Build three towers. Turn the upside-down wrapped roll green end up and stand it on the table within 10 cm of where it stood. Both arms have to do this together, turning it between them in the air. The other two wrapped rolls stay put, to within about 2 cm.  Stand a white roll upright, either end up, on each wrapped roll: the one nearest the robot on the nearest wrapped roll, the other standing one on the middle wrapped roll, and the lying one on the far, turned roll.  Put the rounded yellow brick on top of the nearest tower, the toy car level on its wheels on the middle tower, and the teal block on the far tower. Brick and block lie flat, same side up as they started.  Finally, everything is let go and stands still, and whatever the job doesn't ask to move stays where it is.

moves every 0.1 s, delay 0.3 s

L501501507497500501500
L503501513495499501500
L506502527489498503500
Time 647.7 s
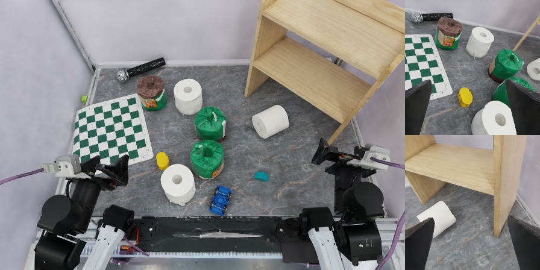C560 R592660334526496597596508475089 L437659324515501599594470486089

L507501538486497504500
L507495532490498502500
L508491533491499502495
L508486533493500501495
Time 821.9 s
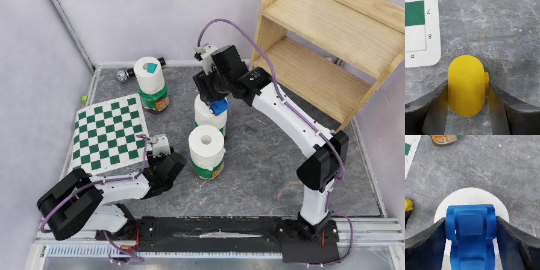C560 R501672387454566559578499563056 L459729353483553583598502519042

R494518505
R494521504
R495519503
R495517503
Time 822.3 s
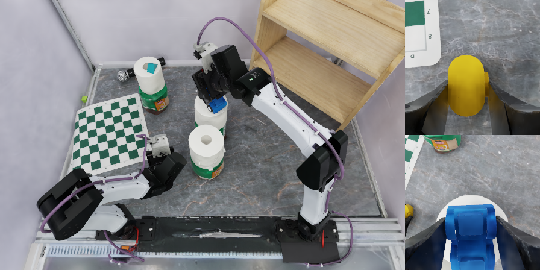C560 R500672389452563561578499562056 L459729353483553583598502519042

R495517503
R496514502
R496513502
R496511501
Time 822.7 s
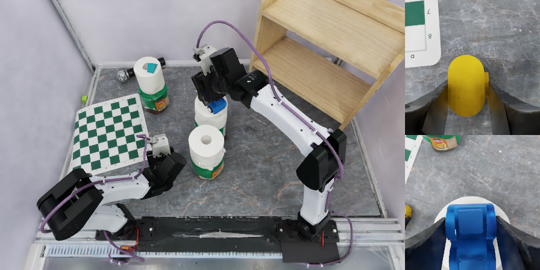C560 R499674389452563561578499562056 L459729353483553583598502519042

R497511501
R497511501
R497511501
R497511501
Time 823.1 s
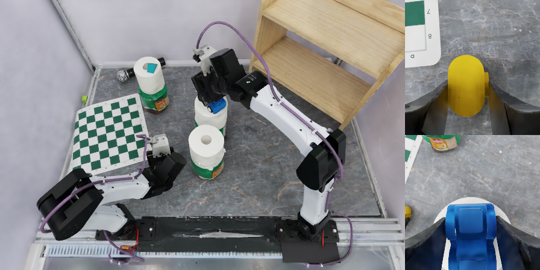C560 R499675390452563561578499562056 L459729353483553583598502519042

R497510501
R498507500
R499503500
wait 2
R501500500501500500519 L500495500
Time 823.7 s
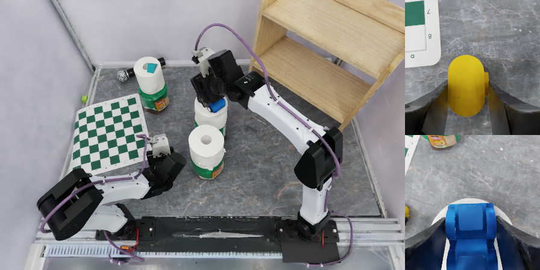C560 R499678390453565560578499562056 L459729353483553583598502519042

R500499500501500500519 L500490500
R501499500500500500523 L500478499
R501497499500500500507 L500467499
R501493500501500500508 L500459496500502501490
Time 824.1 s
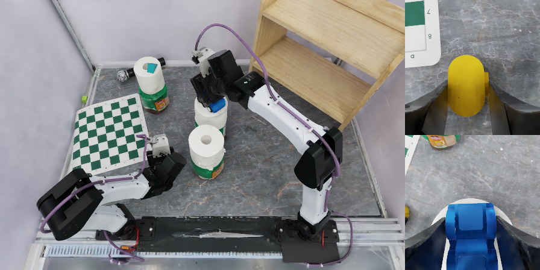C560 R499679390453565560578499562072 L459729353483553583598502519042

R500489499501500500505 L498458491500503502490
R501488499 L496468487498504504490
R501480500501500500505 L496469485497505505490
R501475500500500500505 L498468485497507506490
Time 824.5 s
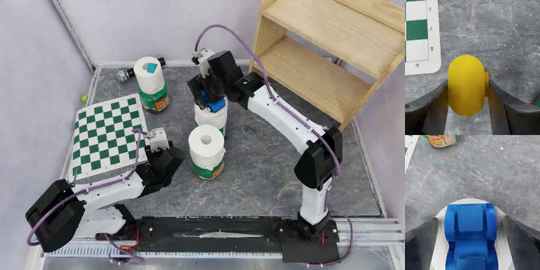C560 R499679390453565560578499562081 L461717355485550585598497519042

R501473499 L499463485498508506490
R502483498 L499473488498506506490
R506488494497500498500 L501474488498507507490
R509489492496500497500 L502474488498507508490
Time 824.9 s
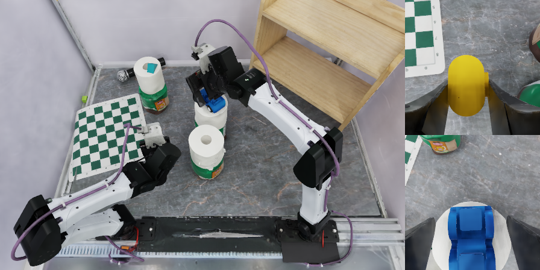C560 R498673391452563562578499562087 L461705353489548587599494515042

R510484492497501498500 L504465488499508507490
R508485493 L502470491500506505490
R514487489 L502469492499506505490
R520488485497501498500 L504471491498506507490
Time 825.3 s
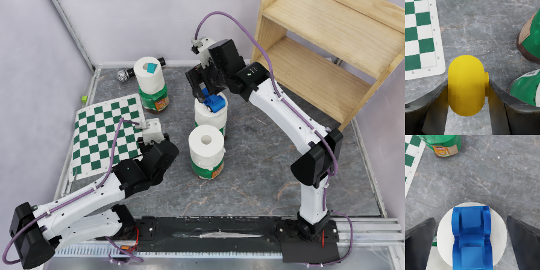C560 R499667390452563562578499562087 L463693350496547588600495508042

R526483482497502499500 L509464491498508507490
R525481484 L508473493498507507490
R532475480500503501500 L511478493498507508490
R536476476500503501500 L514480492497507509490
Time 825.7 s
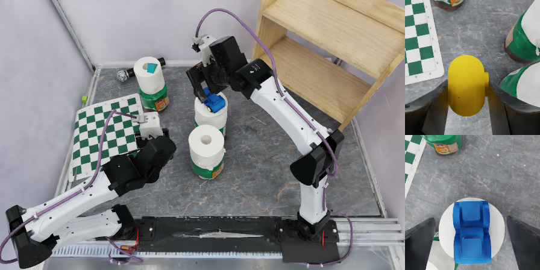C560 R500666389453564560578499562087 L465682349500545589600494503042

R541480471498504501500 L522473492497509508490
R532483477498503501500 L515479494498506507490
R533485476498504501500 L518484494497505507490
R534489473498504501500 L523489493496506508490
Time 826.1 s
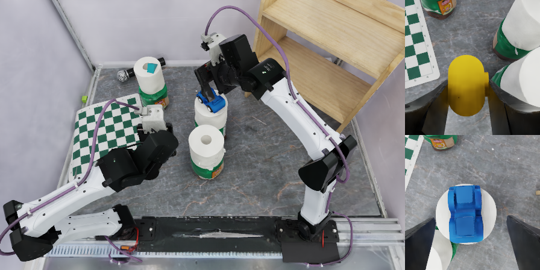C560 R508660384455564562580498560087 L471670347507546589600495494042

R541493468497505500500 L534485493496507507490
R545489465498506501500 L538488492496506505490
R545486465499506501500 L537494490496505504490
R544489465499506501500 L537499490496504504490
